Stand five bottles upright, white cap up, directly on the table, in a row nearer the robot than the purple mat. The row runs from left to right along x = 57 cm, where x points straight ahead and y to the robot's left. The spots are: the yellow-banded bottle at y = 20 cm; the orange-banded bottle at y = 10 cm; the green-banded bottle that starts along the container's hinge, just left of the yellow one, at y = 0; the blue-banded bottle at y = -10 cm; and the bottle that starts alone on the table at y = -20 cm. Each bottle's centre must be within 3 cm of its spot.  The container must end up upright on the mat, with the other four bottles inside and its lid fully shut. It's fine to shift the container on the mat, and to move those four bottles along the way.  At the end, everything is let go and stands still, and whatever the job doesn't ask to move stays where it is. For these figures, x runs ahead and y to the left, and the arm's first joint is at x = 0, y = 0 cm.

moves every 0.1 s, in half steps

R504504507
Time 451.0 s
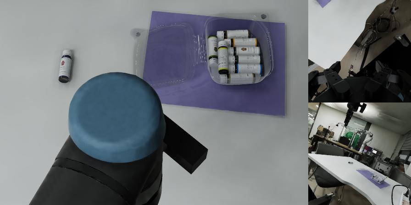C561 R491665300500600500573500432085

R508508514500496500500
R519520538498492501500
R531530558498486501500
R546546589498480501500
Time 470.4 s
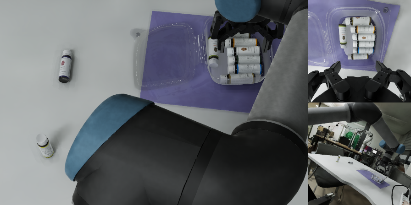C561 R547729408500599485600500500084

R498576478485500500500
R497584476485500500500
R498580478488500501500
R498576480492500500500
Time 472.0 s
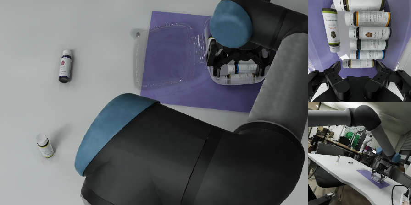C561 R546748403500597477600500500084

hold
hold
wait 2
R500498500500500500460
R500498500500500500460
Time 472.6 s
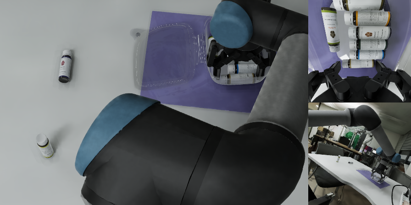C561 R546748403500597477600500500084

R500498500500500500460
hold
R500488500500500500460
R500476500500500500460
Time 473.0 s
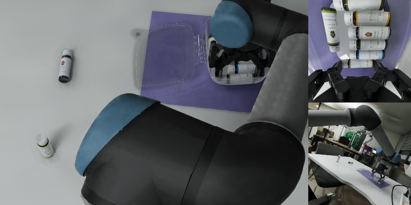C561 R547748403500597477600500500075

R500448500500500500460
R501418502
R501402504
R501394504
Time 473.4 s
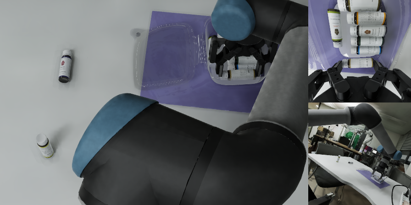C561 R546741403499597477600501500075

R501408504
R501426504
R501448504
R501464504
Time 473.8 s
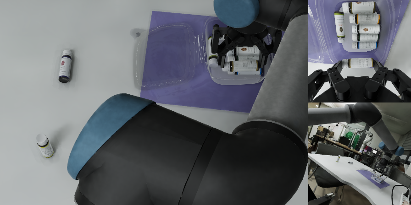C561 R546733403499597477600501500075

R501476504
R501482504
R501486504
R501490504
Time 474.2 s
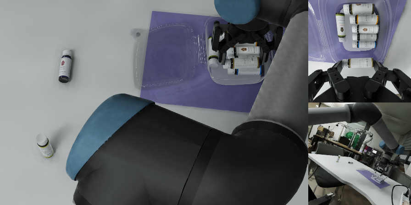C561 R546731403500597477600500500075

R501496502
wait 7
R499504498
R499504498
R499502488
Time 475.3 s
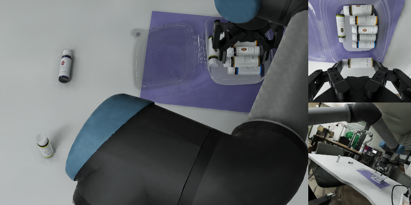C561 R547730403500597478600500500075

R498502480502500501490
R494500452506500500490
R493496427511502501490
R492494394515502500490
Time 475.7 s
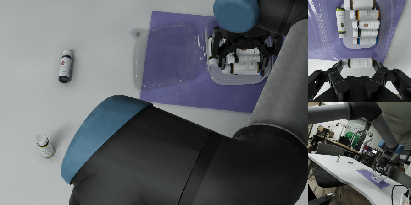C561 R546731398499598479600500500075

R489492370518502499490
R490500364520502498490
R488508366520502498490
R490534395516502499490
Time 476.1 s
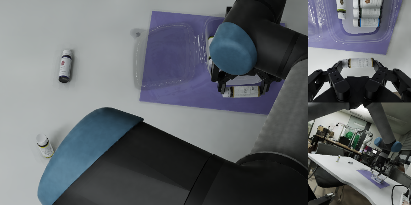C561 R545731383500599487600500499075

R493558419513502501490
R496576449508500500490
R498586471
R500580485
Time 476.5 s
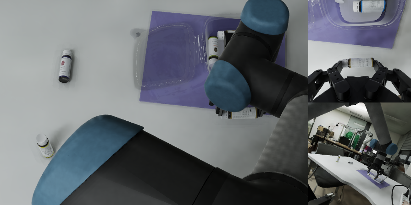C561 R544738376500600491600500498075

R500572494
R501558496
R501546498
R501532498
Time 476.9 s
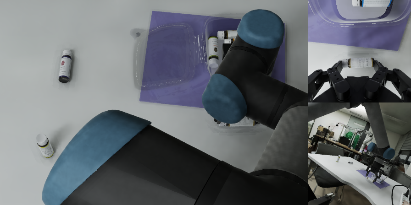C561 R544746375500600492600500499075

R501520498
R501512498
R501508498
R499506498
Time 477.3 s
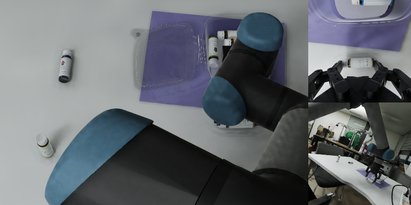C561 R544748375500600492600500499075

R499506498
R500506500
R500504500
hold
hold
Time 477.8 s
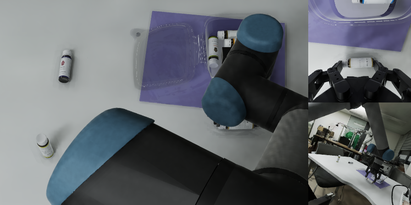C561 R544749375500600491600500499075

hold
hold
hold
R501496502500500500514
R501496502500500500510
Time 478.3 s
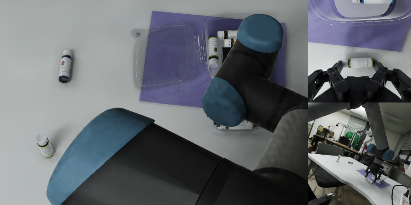C561 R544749375500600491600500499075

R501496502500500500510
R500496500500500500510
R500488500500500500507
R500478500
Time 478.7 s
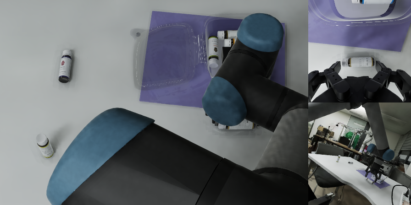C561 R544748375500600491600500499084

R500450500500498500500
R500426500500496500500
R501400504501482502500
R502384506502470501500
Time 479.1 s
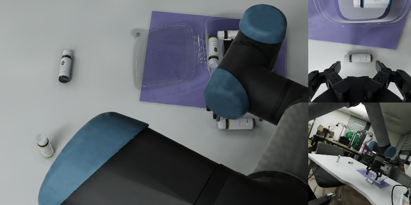C561 R544743375499600491600501500084

R504396522502454501460
R505412538504442501460
R507440569505428503460
R508462591505416503490
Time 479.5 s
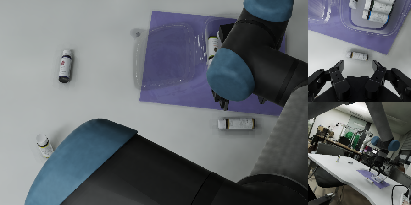C561 R545730379500600492597501523062

R509480612505408503460
R508494622503402503460
R508500629504398505460
R509504633504396505460
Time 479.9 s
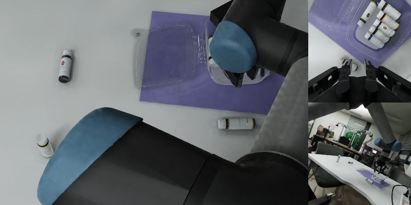C561 R546728393502600495581502559023

R509506633504396505469
R510508635506396505484
R509508631506398505495
R508510627506402505500
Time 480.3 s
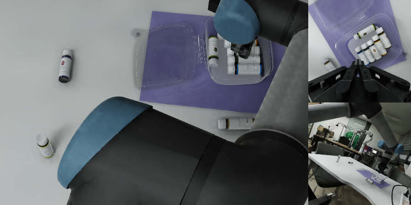C561 R548729409501600497548502588001

R506510615503410503500
R505508603503418503500
R504508584502432501500
R502508570502444501499
